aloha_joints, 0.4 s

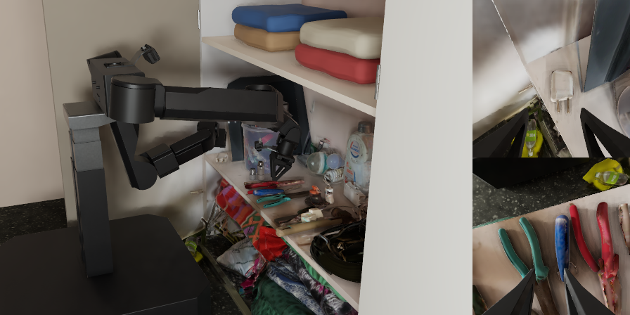R joints -82 3 112 -51 45 57 -66, 502 -37 80, -32 7 -94, 27 96 -2, 31. L joints 14 4 0 96 -33 55 -75, 418 329 89, 39 66 -65, 87 -50 1, 58. Camera -297 -1645 802, 36 87 -34, 93 -38 0
[0.236, 0.061, -0.006, 1.678, -0.583, 0.966, -1.317, 0.58, -1.429, 0.045, 1.958, -0.893, 0.778, 0.997, -1.159, 0.31]

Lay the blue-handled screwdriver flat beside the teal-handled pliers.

[0.236, 0.061, -0.006, 1.678, -0.583, 0.966, -1.317, 0.59, -1.476, 0.121, 1.899, -1.026, 0.724, 1.101, -1.114, 0.32]
